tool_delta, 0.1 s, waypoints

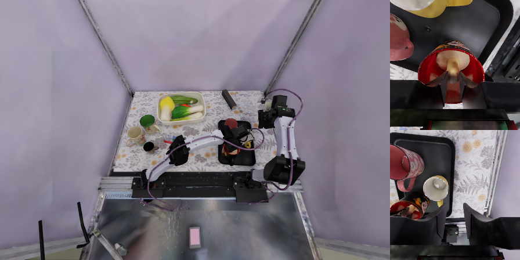R 386 755 465, 6 88 47, 100 -7 0, 36. L 215 878 376, 41 90 14, 33 -1 -94, 24. Camera 972, -1 86 51, 100 1 0

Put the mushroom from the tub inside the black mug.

R499499500500499500499 L498499501500499502514
